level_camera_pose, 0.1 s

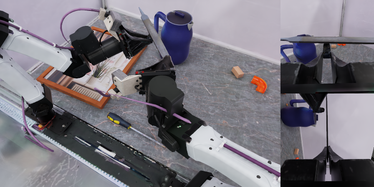R 70 417 449, -5 0 100, -1 -100 0, 4. L 20 450 590, 89 -27 35, 37 0 -93, 18. Camera 716, 0 78 62, 100 0 0
R517604362495500600499400500004 L505612397589473535537500407018

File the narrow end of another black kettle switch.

R517604362495500600499400500000 L505610397589471535537500407000
